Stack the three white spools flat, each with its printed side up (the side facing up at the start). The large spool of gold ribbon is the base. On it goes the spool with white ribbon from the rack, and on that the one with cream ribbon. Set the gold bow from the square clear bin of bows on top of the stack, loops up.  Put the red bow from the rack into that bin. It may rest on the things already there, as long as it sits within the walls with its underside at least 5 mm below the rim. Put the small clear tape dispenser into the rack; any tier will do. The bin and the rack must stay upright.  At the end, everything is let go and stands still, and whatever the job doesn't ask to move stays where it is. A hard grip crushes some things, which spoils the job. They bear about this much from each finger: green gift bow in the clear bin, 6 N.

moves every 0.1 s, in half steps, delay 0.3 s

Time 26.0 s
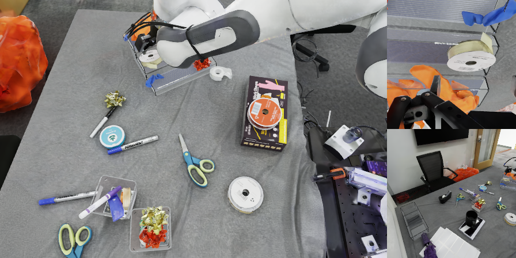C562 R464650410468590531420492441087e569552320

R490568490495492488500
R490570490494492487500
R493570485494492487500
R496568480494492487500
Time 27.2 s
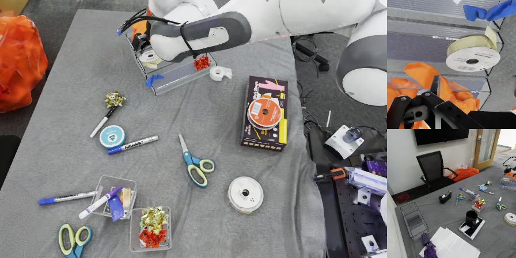C562 R462656411470592527422493438087e568561323

R500492500
R503490500
R506494501
R507496499
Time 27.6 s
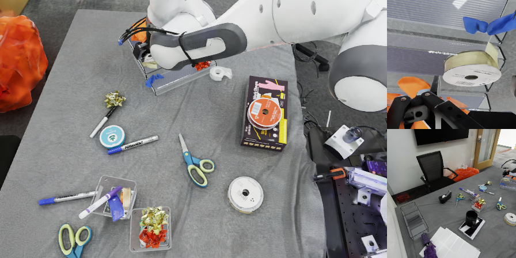C562 R461659410471592527423494437087e567563323

R507498499
R506498498
R505498496
R505498496
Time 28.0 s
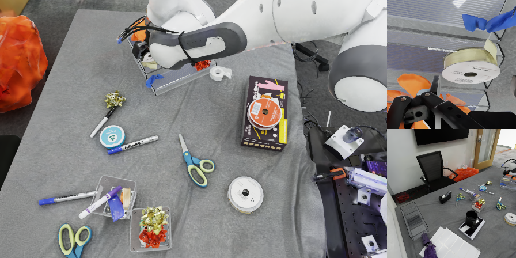C562 R461659411471592527423494437087e567563323

R505498496
R505498496
R505500496
R505500496
hold
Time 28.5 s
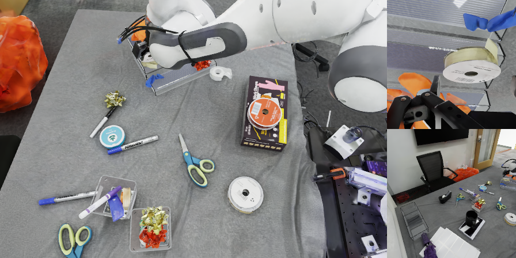C562 R461658411471592527423495437087e567563323

hold
hold
hold
hold
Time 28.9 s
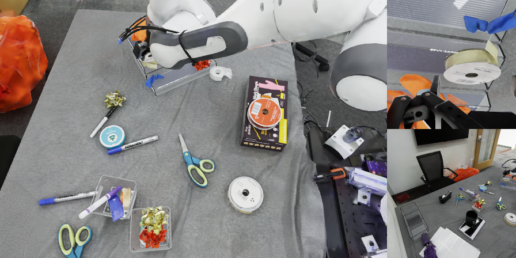C562 R462658410472592527422495437087e567562323

hold
R495506504
R492510506
R492510506
R490516510
R487520513
R487520513
R484522516
R481522518
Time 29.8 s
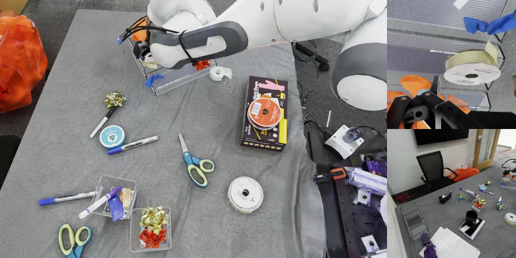C562 R462659410472592527422495437087e567562323

R481520518
R481520521
R481522521
R483520520
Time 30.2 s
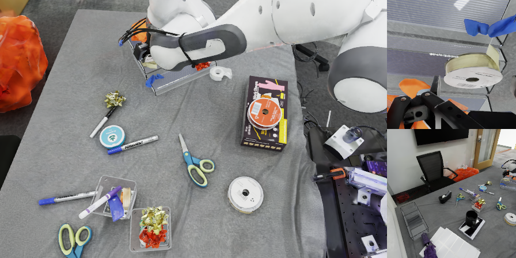C562 R461661410472592527422495437087e567564323

R482522522
R482522522
R482520522
R484520524
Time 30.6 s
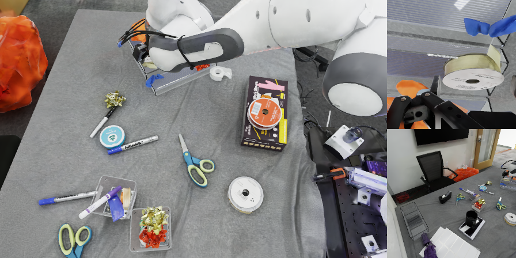C562 R460662411473592527422495437087e567567323

R484522524
R485520523
R487516521
R488512517
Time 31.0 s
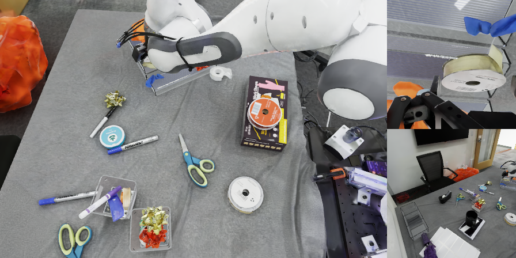C562 R459664412473592527422495437087e566571324

R490510516
R492508515
R492508515
R490504516
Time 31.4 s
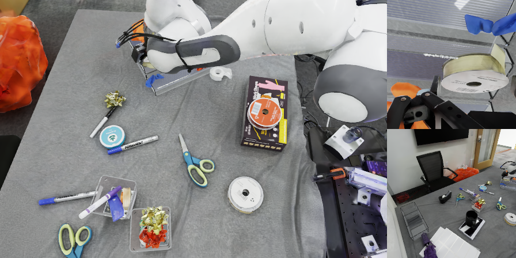C562 R459665412473592527422495437087e566574325

R486494514
R484486508
R500500500500500500500
R500500500
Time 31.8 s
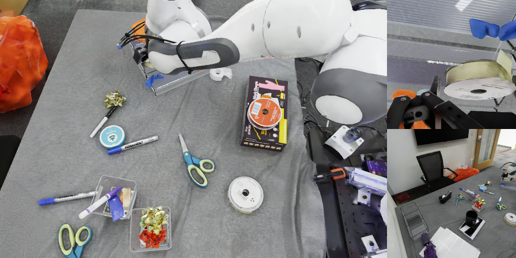C562 R460668414473593527422495438087e566577325

hold
hold
hold
hold
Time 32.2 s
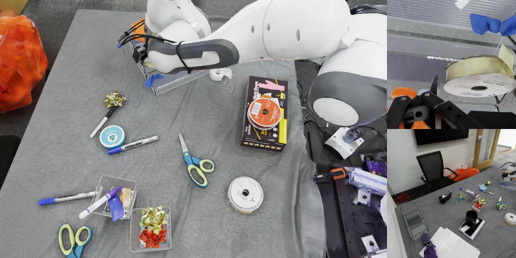C562 R459668414473593527422495438088e567578326

hold
hold
R502500499500500500460
R503500497500500500460
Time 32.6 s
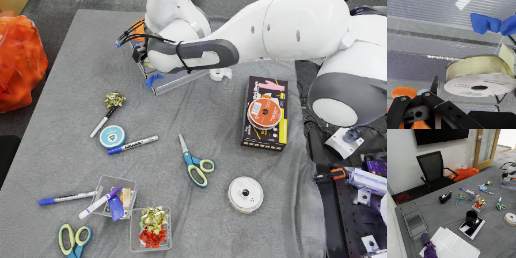C562 R459668415473593527422495438087e567579326

R503502497500500500460
R506504498500500500460
R506504498500500500460
R506504498500500500460
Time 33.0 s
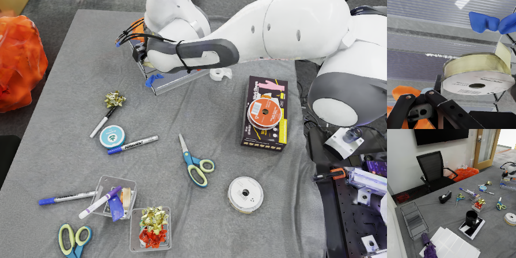C562 R458667415473592527422495438081e567579326

R506504498
R506504498
R506504498
R506504498
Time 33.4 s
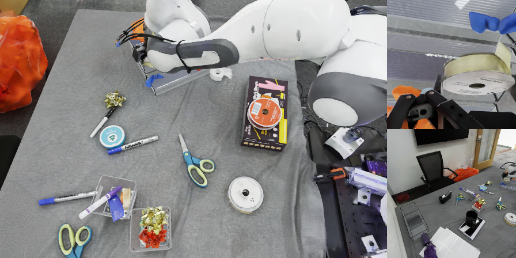C562 R458667415473592527422495438081e567578326

R510488490
R516472482
R523458468
R527446457
R534438438503502500490
R543436423506504501490
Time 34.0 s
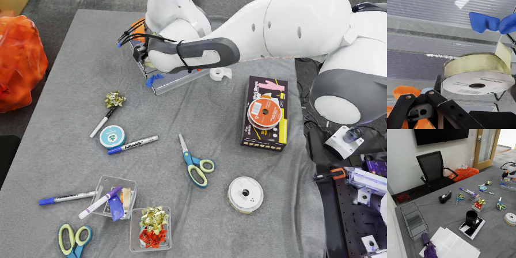C562 R460667414473592527422495438081e567574325

R555446413507506502490
R568454410508506501490
R575462412508508501490
R579468414508508501490
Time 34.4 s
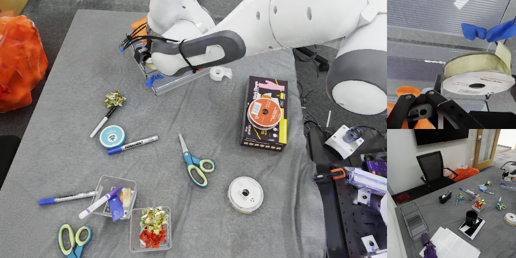C562 R462662406472592528422495438081e567561320

R579468416508508504490
R576468419508508504490
R574466420508508504490
R570466421509508505490
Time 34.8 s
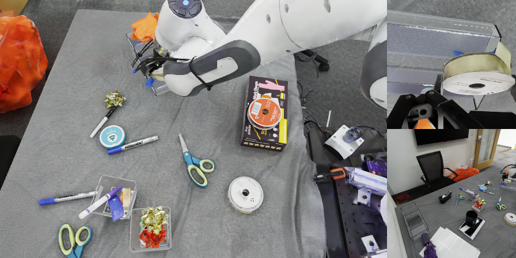C562 R470661393472591531420497440081e567547312

R565464422509508505490
R564464424509508505490
R562464425511508507490
R558464426511508507490
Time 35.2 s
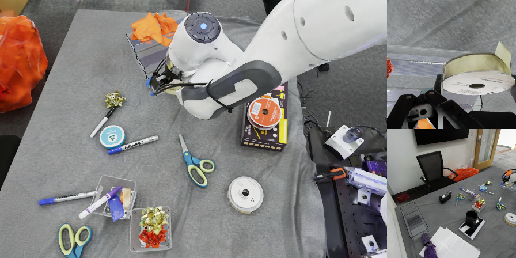C562 R479661380473590535418498442081e569538302

R557464427509508508490
R554464427509508508490
R552464431509508508490
R549464431509508508490
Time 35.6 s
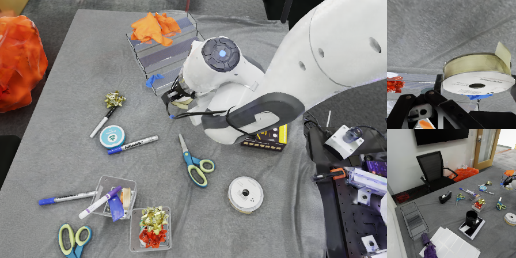C562 R488661368474588539417500444081e570532290

R548464432509508511490
R545464432509508511490
R545464432509508511490
R542464431509508511490
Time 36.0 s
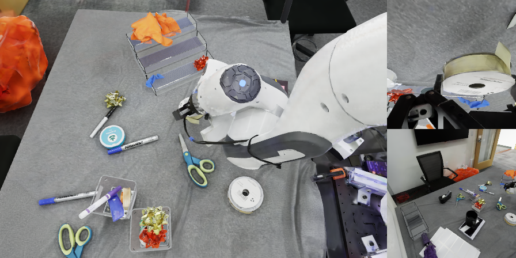C562 R497661355475587542416502446081e571529277

R539466431510508512490
R535468432509508514490
R534470435510508512490
R533472436510508512490
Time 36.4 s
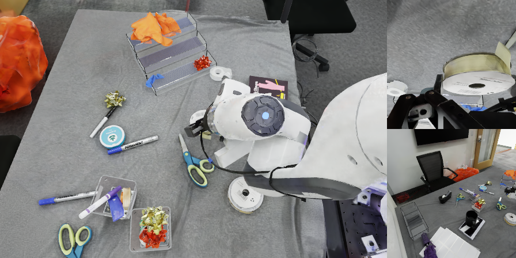C562 R505661343475585546414502449081e574527264

R530472439511508514490
R527474439513508513490
R526476440513508513490
R523478440514506514490
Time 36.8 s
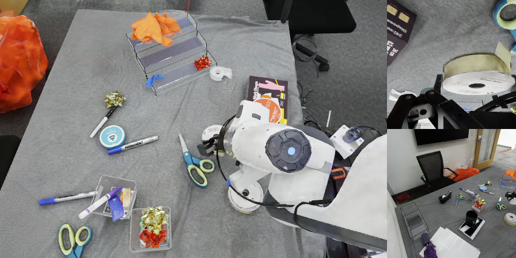C562 R514662331476584548412502452081e579527251

R521480438514506514490
R521480438514506514490
R519480438513506513490
R517480439513506513490
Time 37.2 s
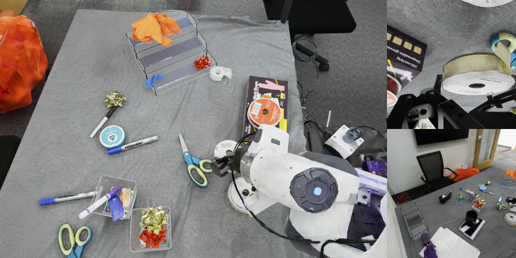C562 R522663319476582552411503454081e586529237

R504478458509506511490
R499478462509506511490
R495478465506506511490
R492480465505506512490
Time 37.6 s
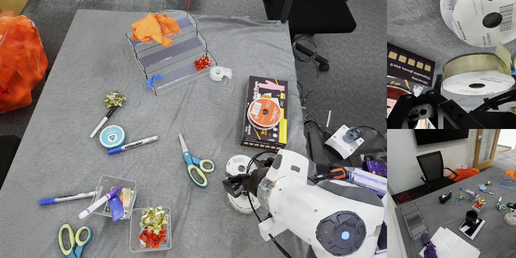C562 R530664309476579556410503456081e596533225

R489480465505504512490
R484480474503504510490
R481480477503502510490
R479480478502502509490
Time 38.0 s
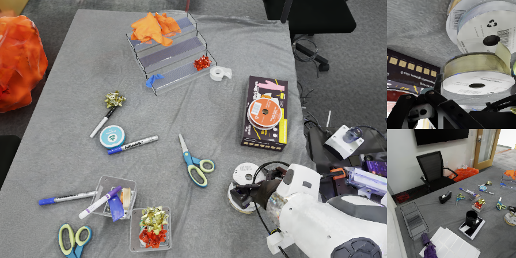C562 R533665304476578558409504458081e603536218

R479480478500502510490
R480482475500504510490
R481482474500504510490
R480482473500502510490
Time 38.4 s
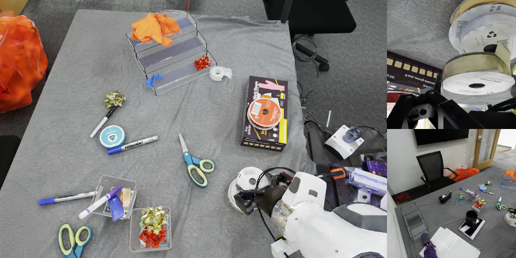C562 R535665302476576560409504458081e608538214

R477482475500502510490
R473480480500502510490
R472480485499502508490
R470480486499500508490
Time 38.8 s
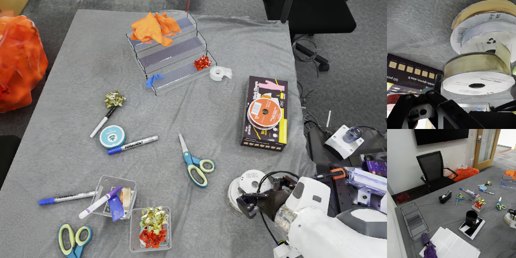C562 R537665300476576561409504459081e611539212

R470482486498500510490
R470482486498500510490
R472484485498500507490
R477490488
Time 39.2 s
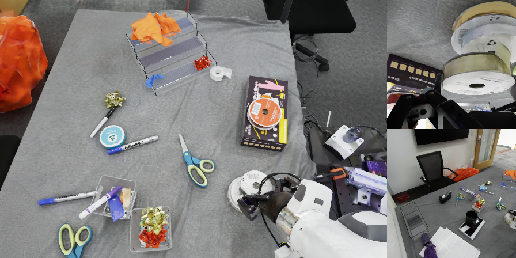C562 R537664300476575561408504460081e613540211

R484496493
R493500498
hold
R501502504
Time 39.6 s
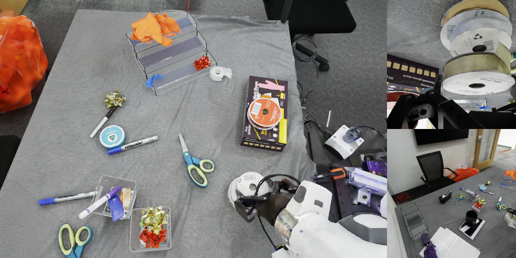C562 R533662298473575561408500460081e614540211

hold
hold
hold
hold
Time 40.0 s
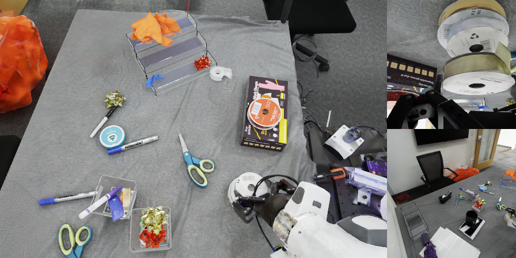C562 R533662298474575561408500460081e614540211

R498512501
R498522504501500502490
R497530505
R494536505
R491532505
R491530502
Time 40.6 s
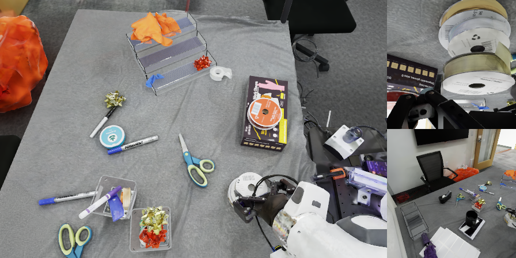C562 R534664298475575561408502460081e613541210

R493526501
R494522499
R494518499
R494514499
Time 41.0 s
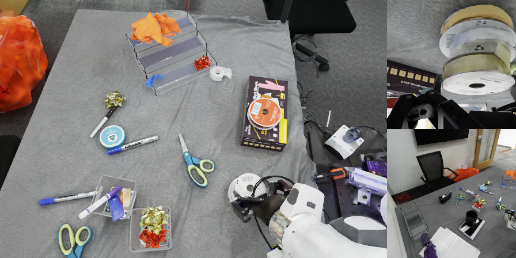C562 R533668299475575562408503460081e609544210

R495510497499500506490
R495508497499500506490
R496508498499500506490
R497508497499502506490
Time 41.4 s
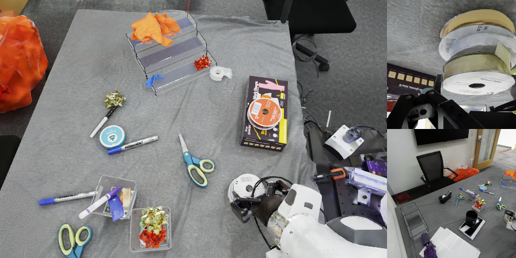C562 R533669299475575562409503460081e608545210

R499508498499502506514
R499506498499500506506
R497504500501500504506
hold
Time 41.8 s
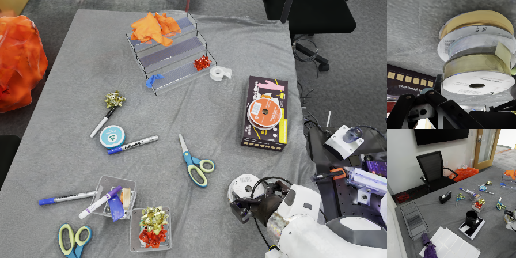C562 R533670299475575562408502460081e608545210

hold
hold
hold
hold
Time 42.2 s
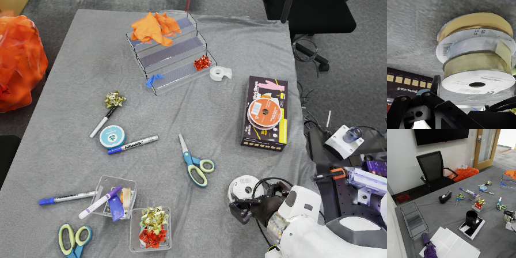C562 R533670299474574562408501460087e607546209

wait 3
R502490499
R502482499
R502472499
R502464499
R503452497499498496500
R506444495496496493500
R487450485492484484500
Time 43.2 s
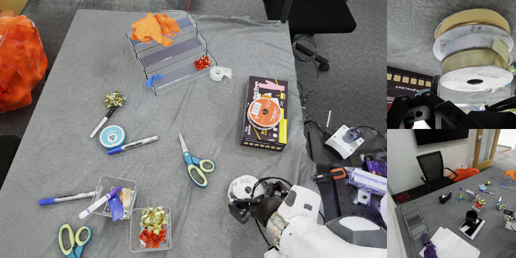C562 R531668299472573562408499460087e608546209

R470462473485472476500e487406566
R456474466480462467500
R442480465476458465500
R430482462473456465500
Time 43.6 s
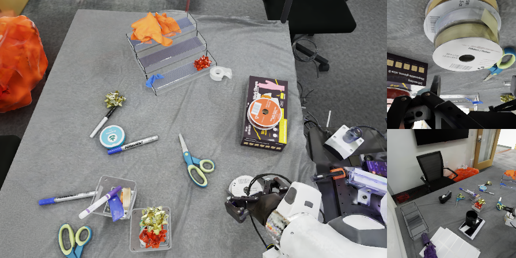C562 R527661299469573561411501454087e610542211

R423480463472456466500
R421478461472456466500
R423478460472454466500
R425478456473454468500
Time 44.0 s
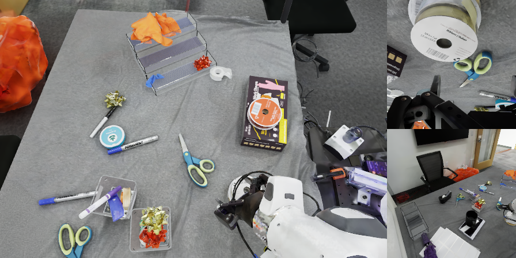C562 R517659295469581550423510437087e603531222

R426480455473452468500
R425480453473452468500
R425478456475452466500
R423474457476450468500
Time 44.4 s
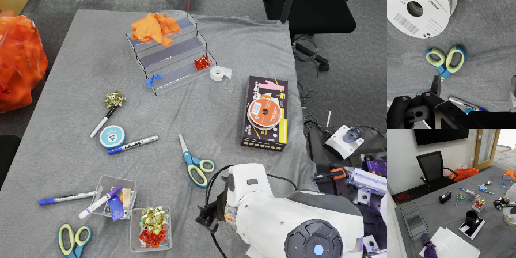C562 R505657291472589536440513421087e596522238

R423474460479450468500
R426478460479450468500
R430482462482452468500
R450490471486464477500
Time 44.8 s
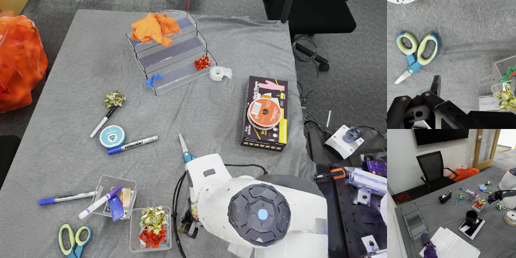C562 R492654285479596520461510409087e590518252

R457496473488468479500
R464508475491470479500
R467514476491472479500
R469514479492474481500
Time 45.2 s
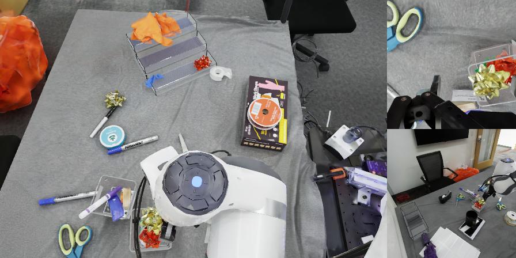C562 R482650282486599509480506402087e585519259

R479514484493482485500
R483514486494484487500
R489512486494486487500
R487512485494486487500
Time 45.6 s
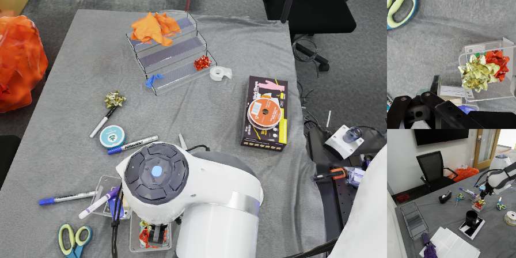C562 R477650279492600505491504400087e581521261

R487510485494486487500
R487510485493486488500
R490510485493486488500
R495512488494488489500
